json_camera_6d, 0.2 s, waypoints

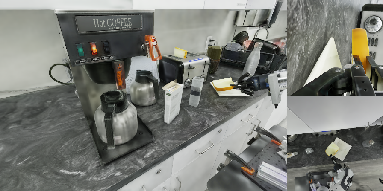R 492 -50 763, -74 13 66, -37 -90 -24, 11. Camera 426, -3 -87 -49
{"arm": {"position": [0.492, -0.050, 0.763], "rotation": [-0.557, 0.422, -0.715, -0.371, -0.897, -0.241], "gripper": 0.011}}

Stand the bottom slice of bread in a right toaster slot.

{"arm": {"position": [0.486, -0.085, 0.739], "rotation": [-0.556, 0.419, -0.718, -0.375, -0.897, -0.233], "gripper": 0.000}}
